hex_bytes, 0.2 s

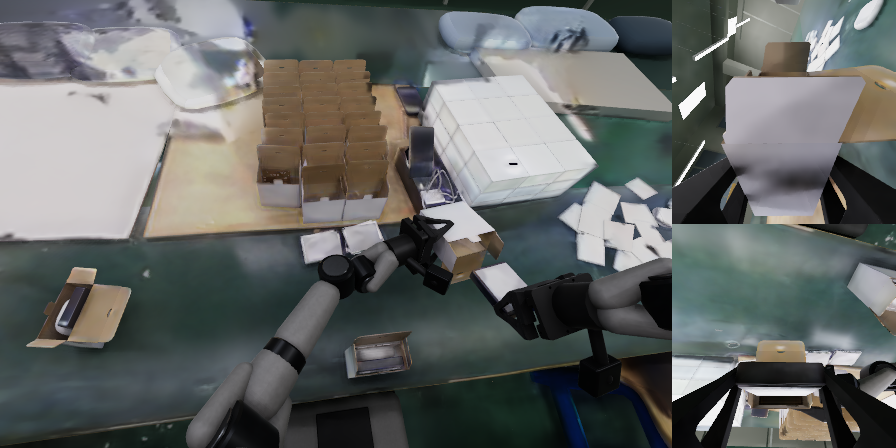R 341 445 119, -7 97 25, -96 0 -29, 70. L 273 507 276, 92 4 40, 11 93 -35, 51. Camera 694, 8 87 49, 100 -10 0

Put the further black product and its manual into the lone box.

7FA7F780A80080080055180080080080080080076A
